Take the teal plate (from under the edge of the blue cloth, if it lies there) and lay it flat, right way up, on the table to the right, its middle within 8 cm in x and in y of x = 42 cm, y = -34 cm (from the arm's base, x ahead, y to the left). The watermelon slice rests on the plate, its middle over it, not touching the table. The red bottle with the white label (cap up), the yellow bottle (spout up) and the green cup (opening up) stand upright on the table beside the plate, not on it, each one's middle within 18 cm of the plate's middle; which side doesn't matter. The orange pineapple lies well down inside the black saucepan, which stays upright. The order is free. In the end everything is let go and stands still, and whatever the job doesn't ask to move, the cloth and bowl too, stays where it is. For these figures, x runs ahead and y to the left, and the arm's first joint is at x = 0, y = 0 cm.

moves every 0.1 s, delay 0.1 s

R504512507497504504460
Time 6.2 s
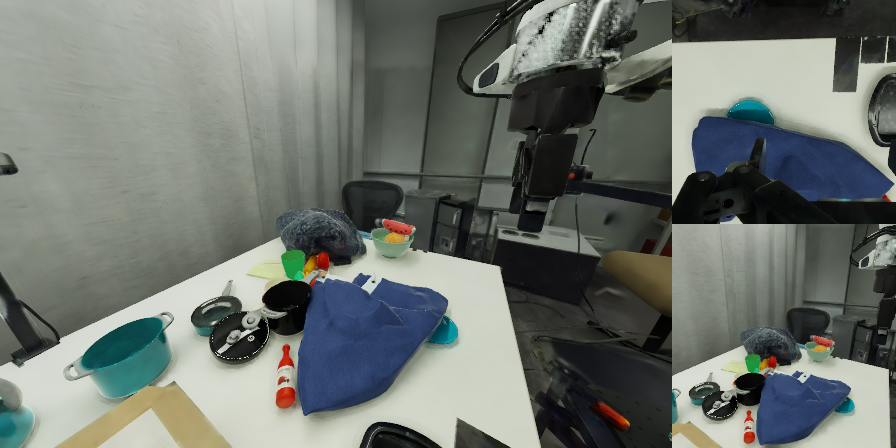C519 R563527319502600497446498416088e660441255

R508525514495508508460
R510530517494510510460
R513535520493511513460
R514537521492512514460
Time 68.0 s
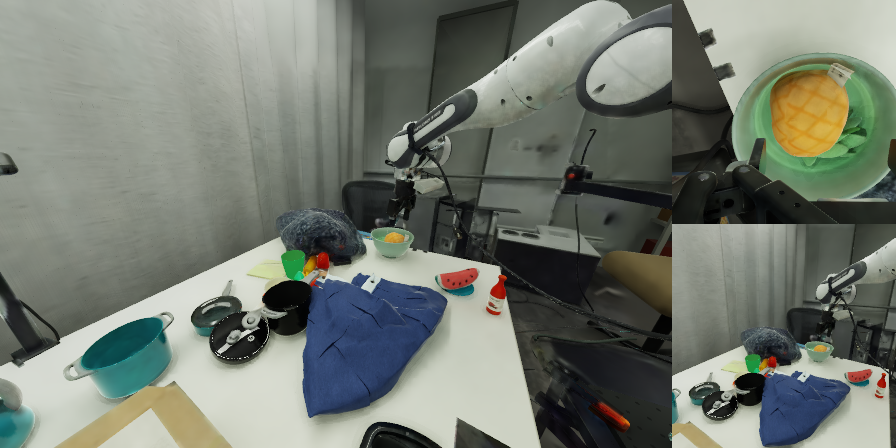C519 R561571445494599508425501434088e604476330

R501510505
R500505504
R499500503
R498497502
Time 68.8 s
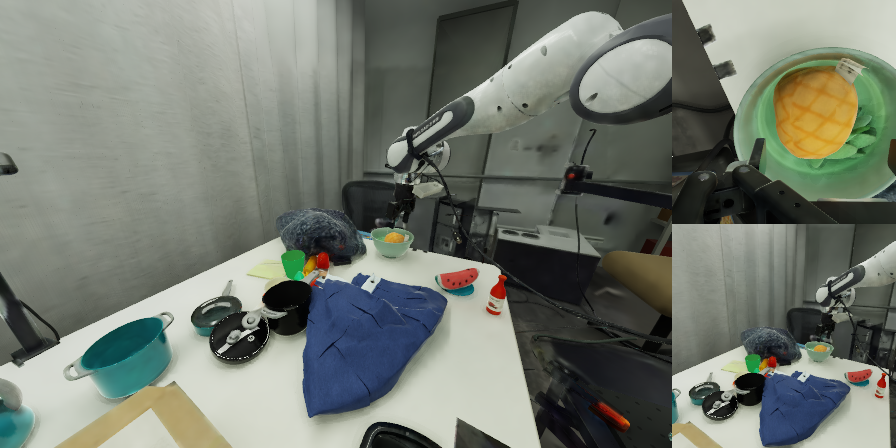C519 R561573446494599510424502435088e604478331

hold
R501501499
R501501499
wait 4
R500514500500502500500
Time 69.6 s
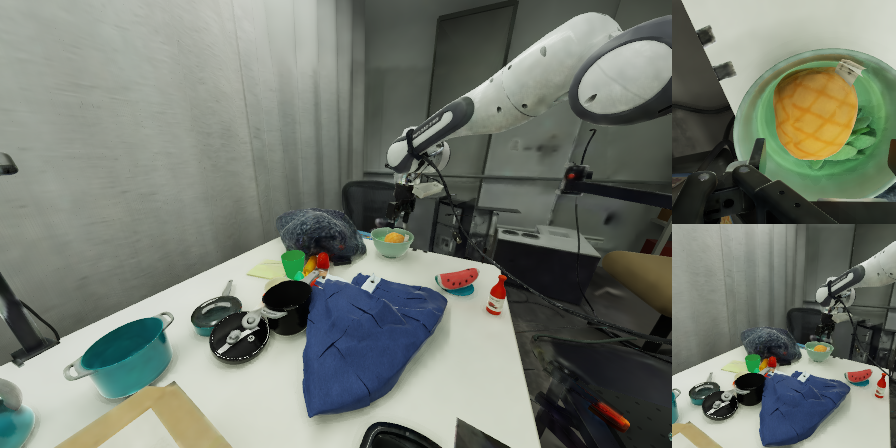C519 R561573446494599509424501435088e604478331

R500528501500505500500
R499539502500506500500
R498544505501506501500
R497542507502504501500
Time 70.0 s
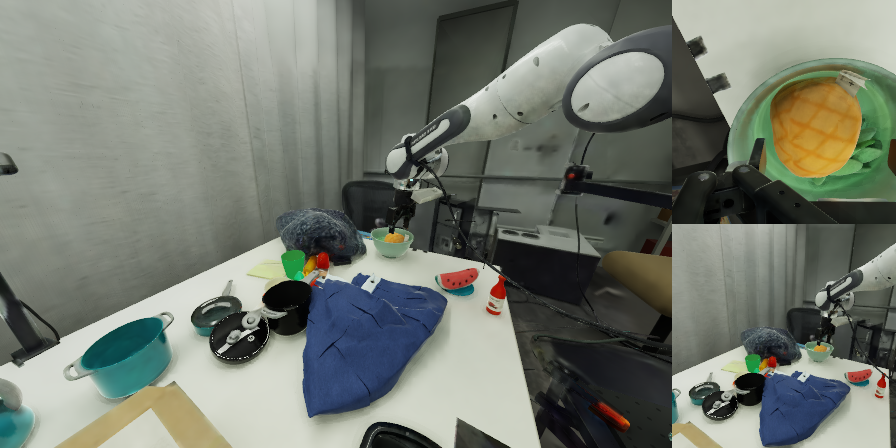C519 R561582445495600507421500438088e603481333

R496538509502503501500
R496527509
R496517509
R496508508503501501500
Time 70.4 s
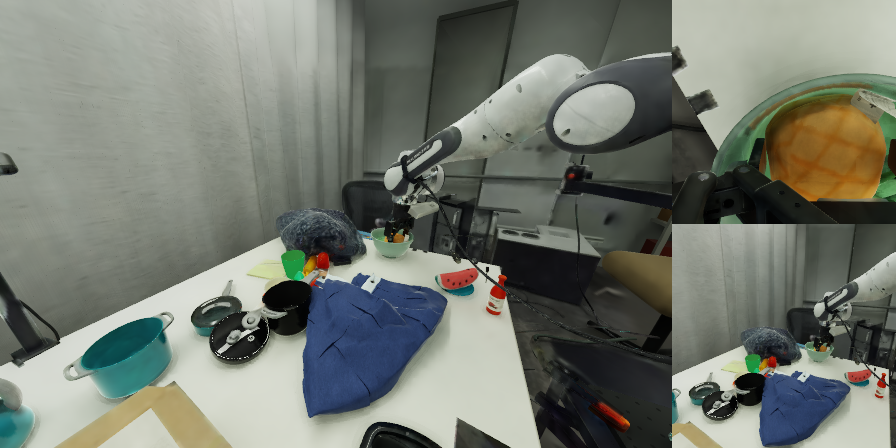C519 R561592446495600506420500440088e602487335

R496503507503500501500
R497500506
R498500505
R498500504
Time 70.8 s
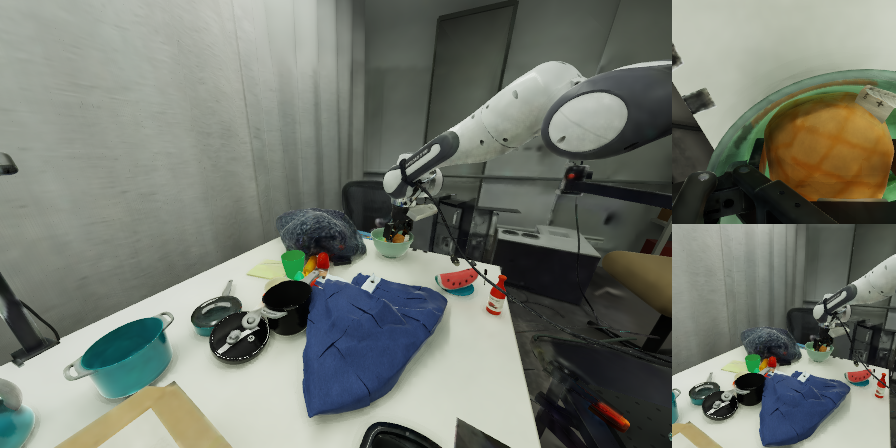C519 R561593446495600507420500440088e601488336

R498501504
R499501503502500501460
R500501501501500501460
R501501500500500500460
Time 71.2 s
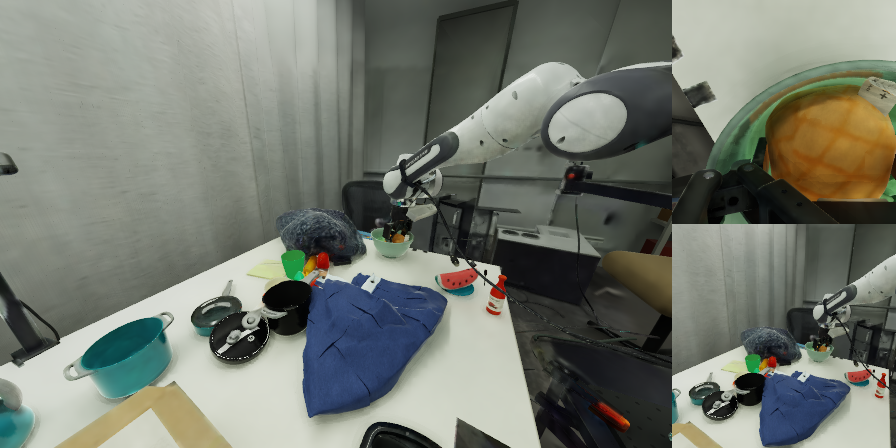C519 R560593448494599509420501440074e601488336

R501501498500500500460
R501501498500500500460
R501501498500500500460
R501501498
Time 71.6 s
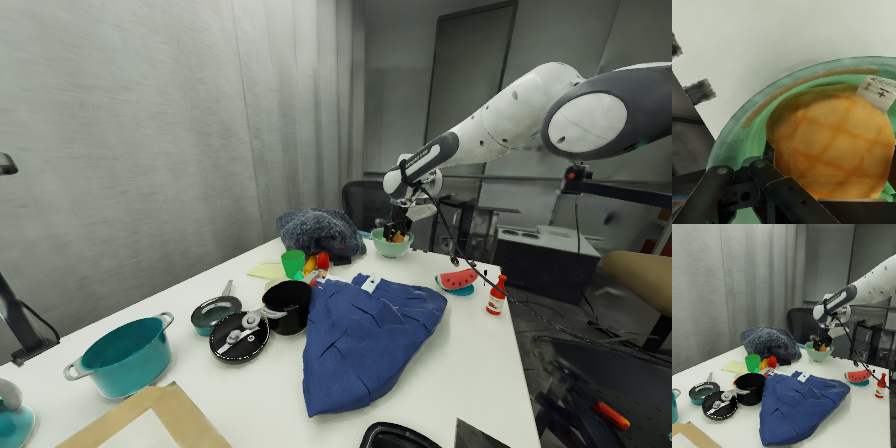C519 R560593448494599509420501440073e602487335

R501501498
R501501498
R501501498
R501476498
R501452498
R501429498
R503412496
R505428495
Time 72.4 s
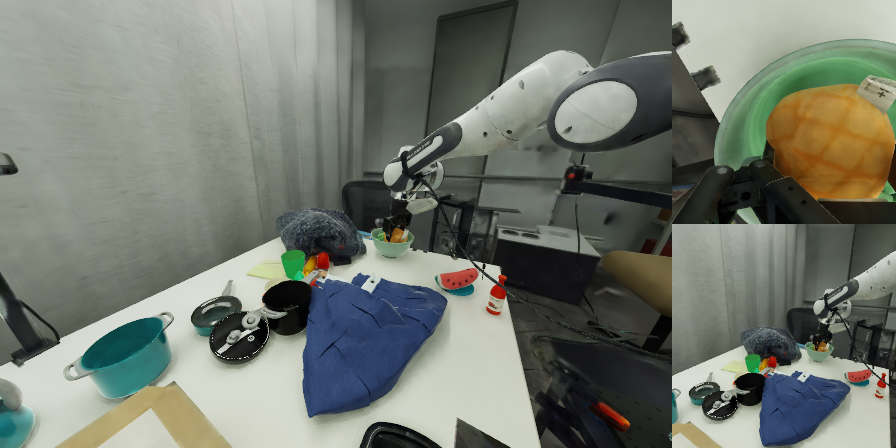C519 R559581449492599510420500440073e603484334

R507453495498500497490
R507478496498501497490
R507494498499501496490
R507499499499501496490
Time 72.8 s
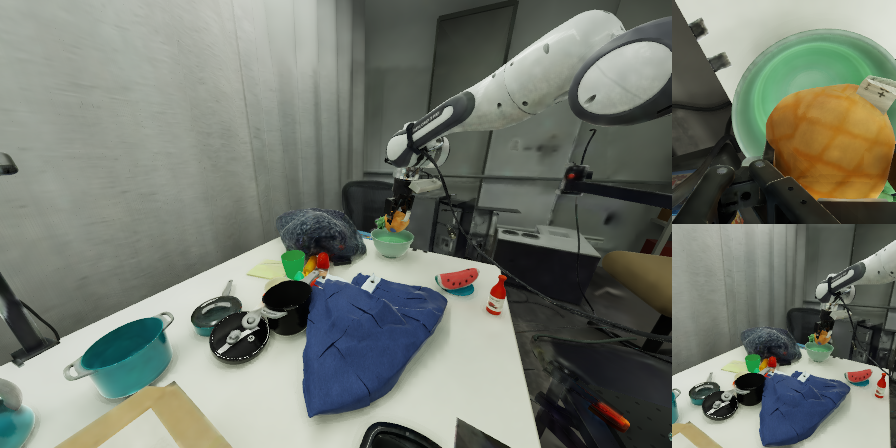C519 R559570448491599509420498440073e604478332

R506497500499500496490
R504496500499500497490
R502495502
R500495503
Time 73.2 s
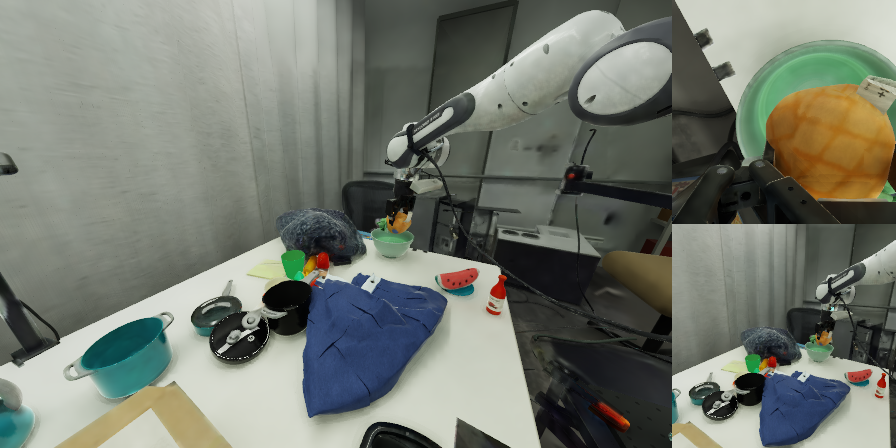C519 R561570447494599508420500440073e604478332

R499497503
R498499502
R498502501
R499503501
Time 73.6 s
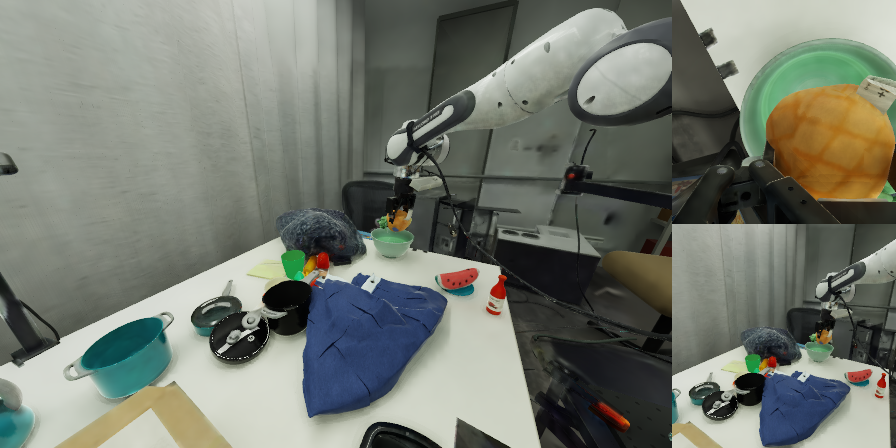C519 R560568447494599508420500440073e604478332

R500502501
hold
hold
hold
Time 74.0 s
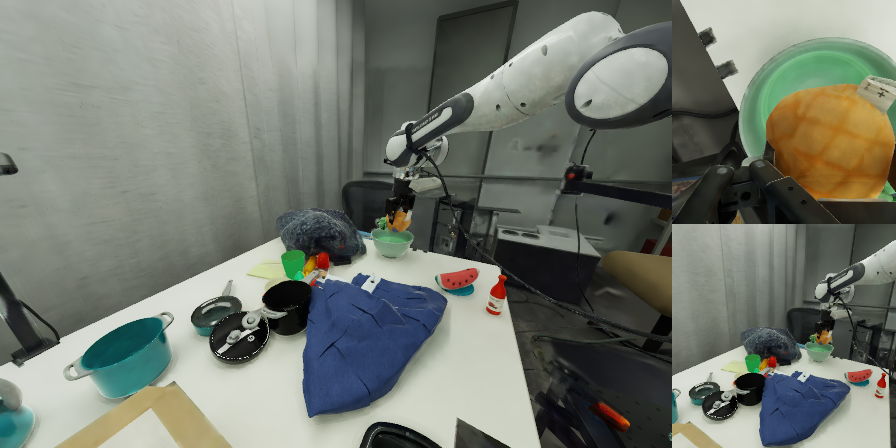C519 R560569448495600508420501440073e604479332

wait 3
R489500488
R479499478
R470499467
R476499470
R477497467
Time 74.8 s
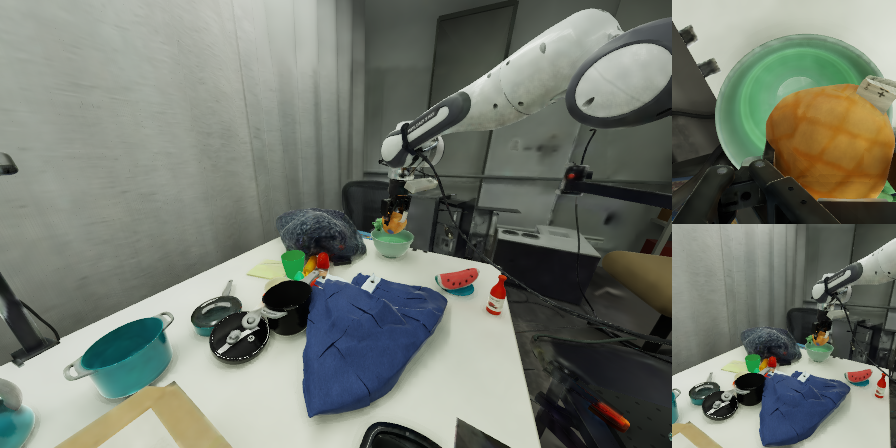C519 R551570442495600508420500440073e601478329

R479495466
R477495462
R483495468
R481496466
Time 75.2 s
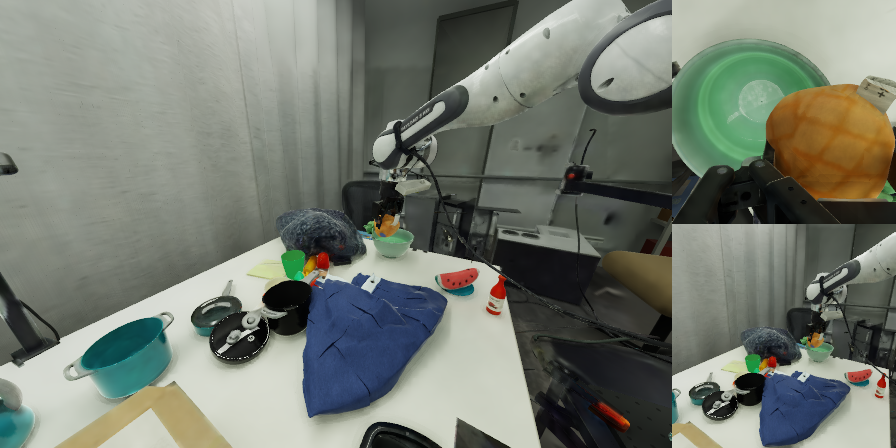C519 R543569434495600508420501440073e598474325

R480496464500500502490
R476496460
R483496467
R480496466
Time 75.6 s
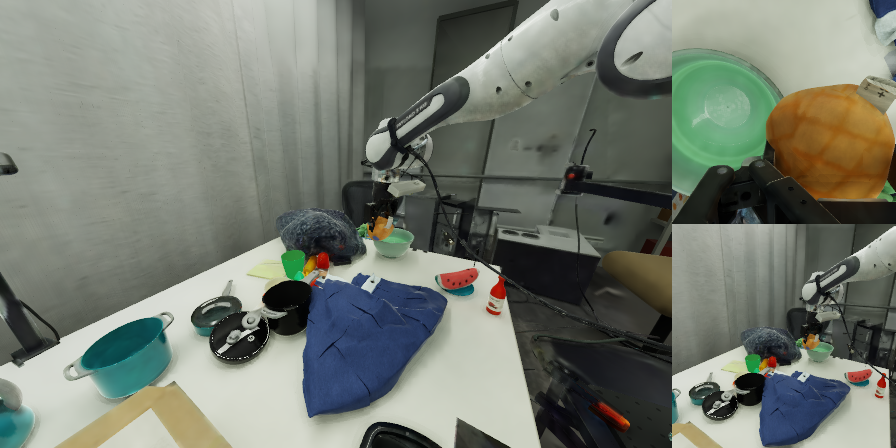C519 R537569427495600507420500440073e596472321

R478496464
R474497460
R480497467
R479497465
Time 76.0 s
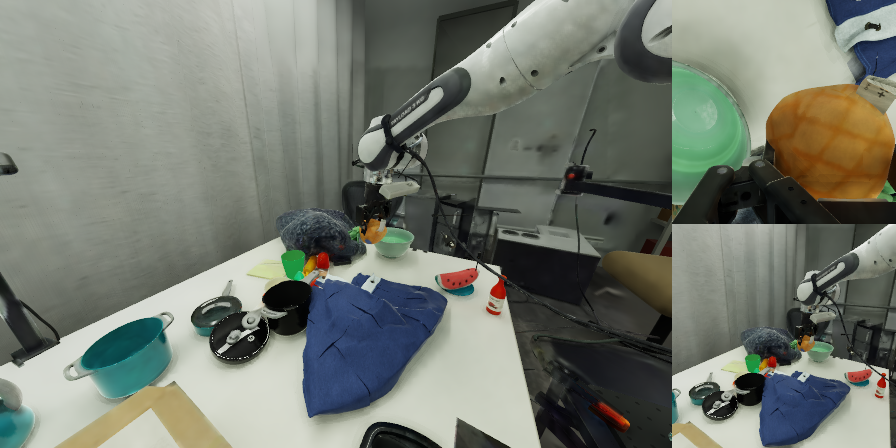C519 R529569419495600507420500440073e594470318

R478497464500500502490
R475496460
R481496467
R479496466
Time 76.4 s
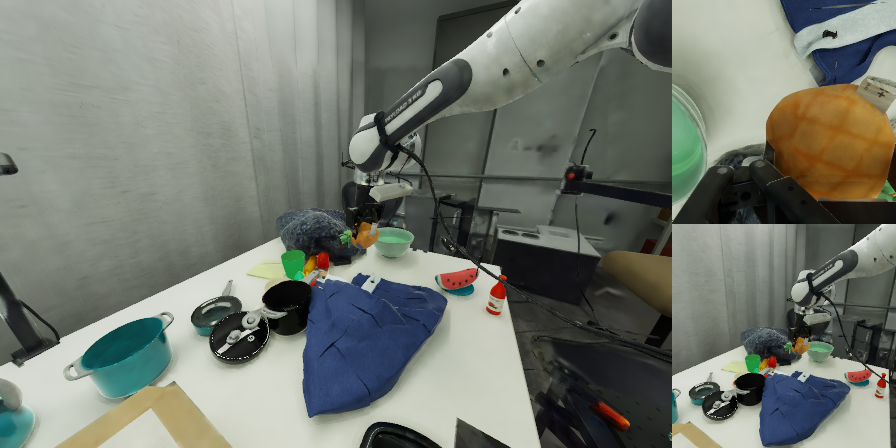C519 R520568409495600507420500440073e592468314

R478496464
R474497461500500502490
R481497468
R479497467
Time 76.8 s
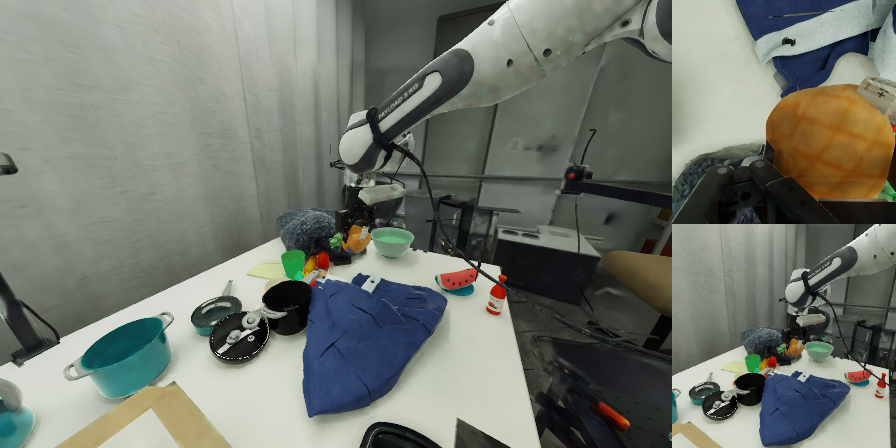C519 R513568402495600506420499440073e591467311

R478497466
R474496461500500502490
R481497468
R480496467
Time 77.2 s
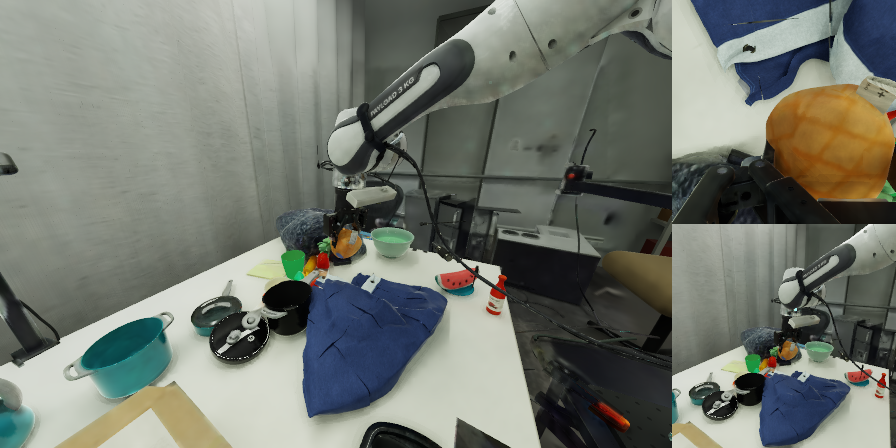C519 R505568393494600506420499441073e588467308

R479496466
R475496462499499502490
R481497469
R479496468
